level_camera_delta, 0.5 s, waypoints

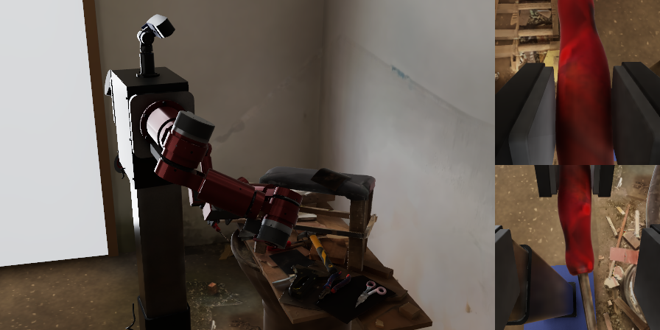R -97 825 1691, -30 73 62, 93 9 35, 45. L -124 853 1754, 14 79 -59, -93 -9 -34, 20. Camera 997, 0 34 94, 100 0 0

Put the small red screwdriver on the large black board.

R497509506499498500492 L500500500500500500488
